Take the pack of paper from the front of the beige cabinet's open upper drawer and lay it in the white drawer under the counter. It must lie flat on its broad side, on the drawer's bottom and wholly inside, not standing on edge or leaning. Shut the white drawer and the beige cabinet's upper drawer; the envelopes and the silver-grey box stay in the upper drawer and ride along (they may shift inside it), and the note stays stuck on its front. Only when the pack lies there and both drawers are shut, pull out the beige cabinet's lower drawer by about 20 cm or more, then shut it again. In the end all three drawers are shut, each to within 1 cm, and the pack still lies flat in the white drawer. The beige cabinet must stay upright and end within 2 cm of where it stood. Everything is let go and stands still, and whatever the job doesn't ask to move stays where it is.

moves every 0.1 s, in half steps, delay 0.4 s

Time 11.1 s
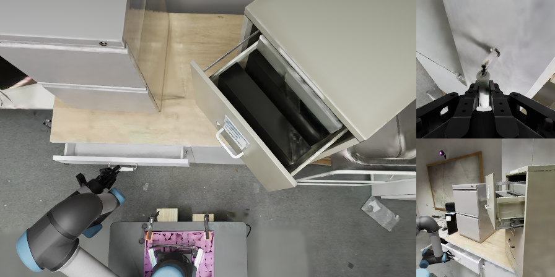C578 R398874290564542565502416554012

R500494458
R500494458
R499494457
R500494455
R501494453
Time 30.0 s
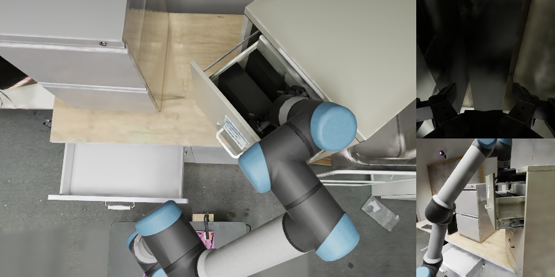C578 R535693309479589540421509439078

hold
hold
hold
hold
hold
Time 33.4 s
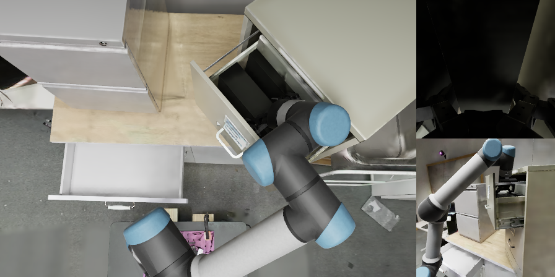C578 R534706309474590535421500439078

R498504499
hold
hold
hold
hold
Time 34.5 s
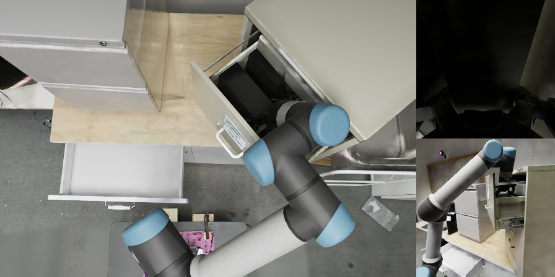C578 R534707309473590534421499439078

R500500500500500500460
R500500500500500500460
R500500500500500500460
R500500500500500500460
hold
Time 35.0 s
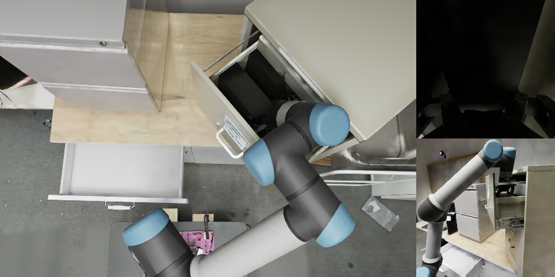C578 R534707309473590534421499439054

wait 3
R500482500502500497490
R500462500505500496490
R503436499507500493490
R503414499512500489490
R506398501517500487490
R508388503521500485490
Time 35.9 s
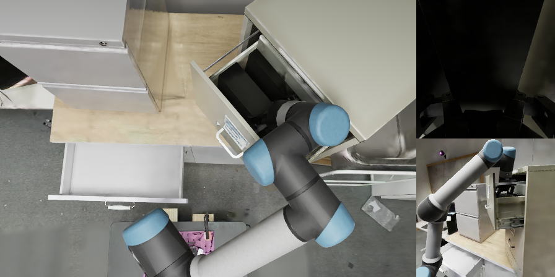C578 R534707309473590534421499439053

R508384503528500482490
R506382501530502481490
R500382493533502481490
R491384485533502481490
R485384479531504477490
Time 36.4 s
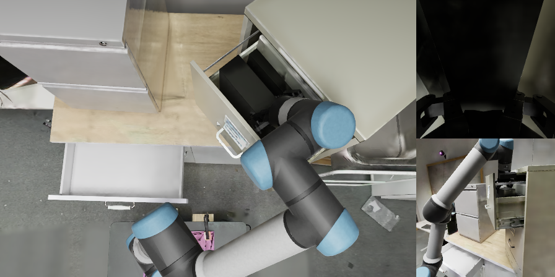C578 R535695309477589539421507439053

R478382475529506473490
R472388478523504460490
R466396479516504451490
R457398474519502446490
R451400469522500445490
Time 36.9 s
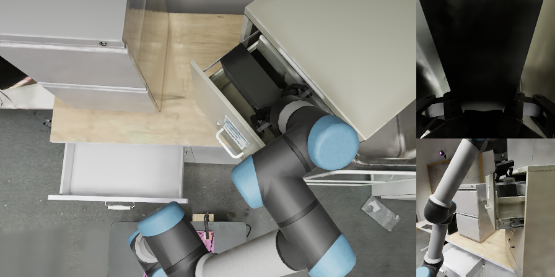C578 R535680308486584552422523442053

R432390453528498447490
R418380439533498447490
R400372426532496449490
R416396438524496461490
R409394434523494463490
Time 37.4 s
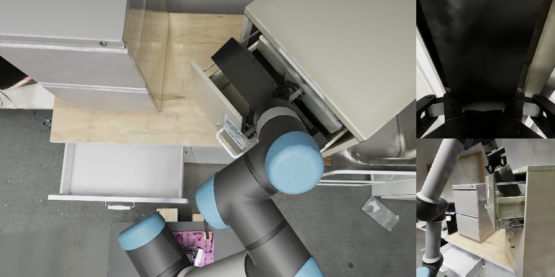C578 R530665305505580560429545446053

R401390436519492465490
R387380435518490464490
R407400449513490471490
R398396451513488471490
R390396453511486471490
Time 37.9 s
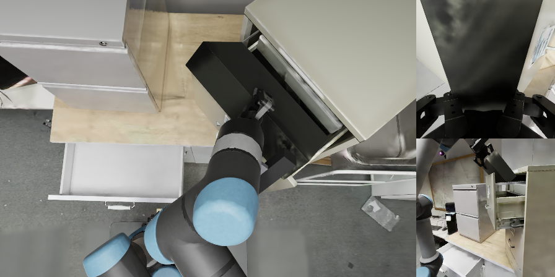C578 R518650296520568570442566453053

R394402458511486474490
R397408462510486476490
R424432471507490481490
R449454480506492487490
R470472488504496490490
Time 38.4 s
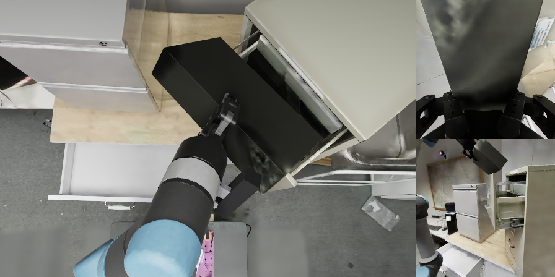C578 R504635289525560576455577455054

R484484492503498495490
R489488495
R493490496
R493490496
R495492497
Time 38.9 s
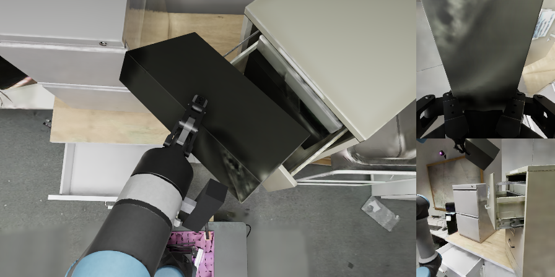C578 R494627285526556579463581455054

R497494498
hold
hold
hold
hold
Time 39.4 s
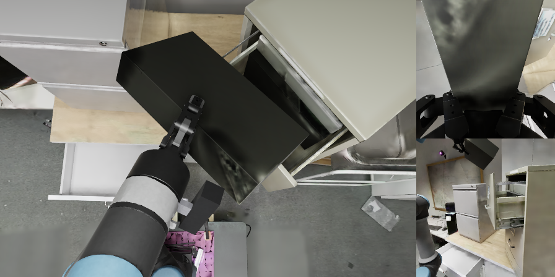C578 R493626285527555579464582455054

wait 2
R489514503494496501490
R453544504485482502490
R394590500468462506490
R326642489450436509490
R258688458434410511490
R294660457445422508490
R258682416436406508490
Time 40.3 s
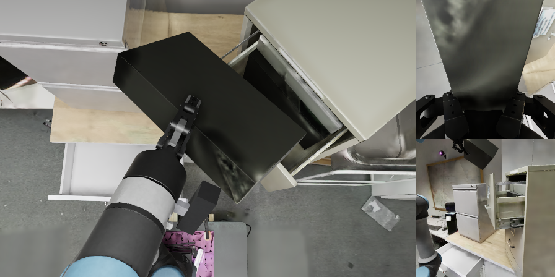C578 R491627285525556579465581453055

R320634426452428505490
R289658381443412505490
R341618399456432503490
R314640352447412502490
R361606379458432502490
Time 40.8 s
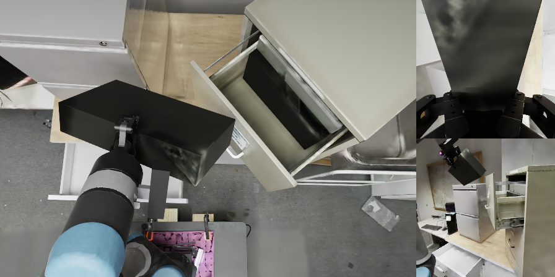C578 R462649281494576564486563424053

R346622334451416503490
R351622307450410502490
R384598338458428502490
R400588335460430501490
R430566367468446502490
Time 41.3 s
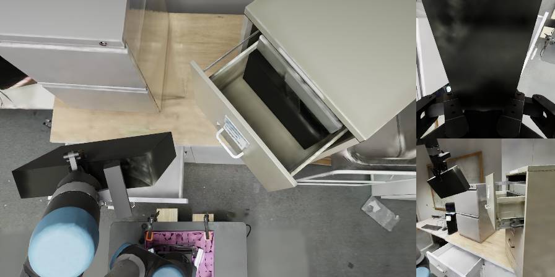C578 R435669264472589537520543412053

R454546403477462500490
R473530437486476500490
R485518463490486501490
R493510481493492500490
R497508489496496500490
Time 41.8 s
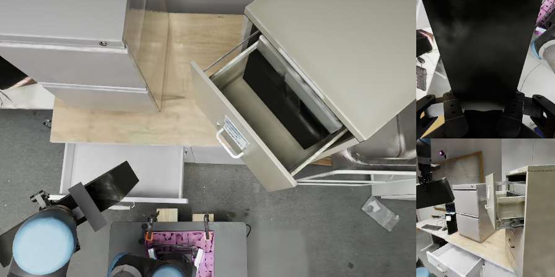C578 R418682241463593506552525418054

R497506493
R500504496
hold
hold
hold
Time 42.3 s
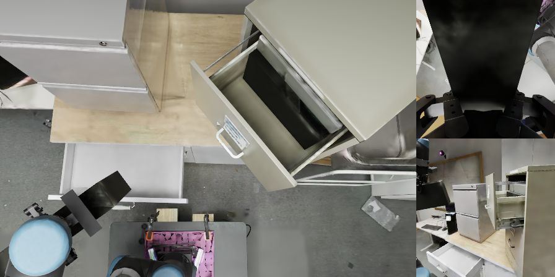C578 R415685235463593499558522422054

hold
hold
hold
R502508508499496497490
R509532524498482492490
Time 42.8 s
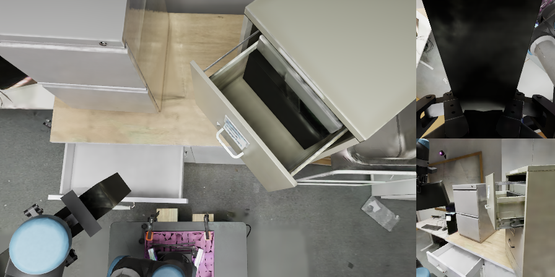C578 R415686234463593497559521422054

R517570548495460481490
R522618575494432468490
R519670601492404455490
R508720620490378444490
R500684599492398455490
R480718601489382449490
R460748595488368443490
R462702573491392454490
